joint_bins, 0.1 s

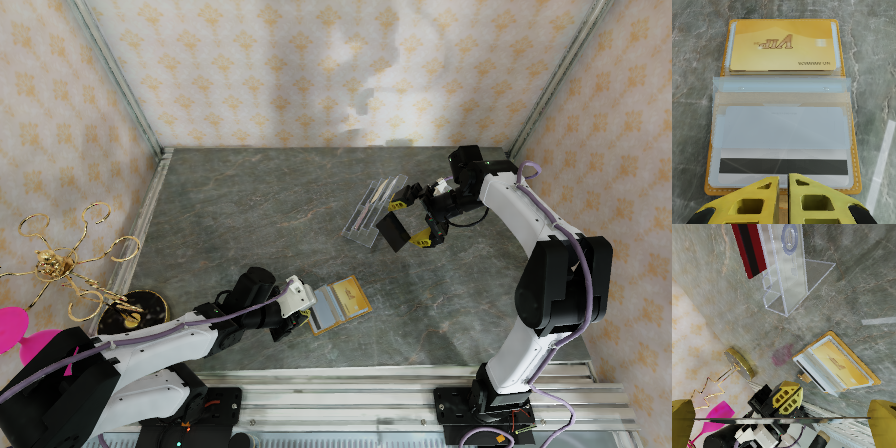R joints 6 104 86 -62 -45 41, 356 -144 159, 5 72 -69, -48 -59 -65, 84. L joints -35 69 18 6 20 19, 190 74 40, 30 -67 -67, -91 -42 1, 0. Camera -100 21 829, 56 -2 -83, 0 -100 2

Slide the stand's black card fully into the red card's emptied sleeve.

132 128 126 125 132 142 217 128 128 128 128 128 128 0
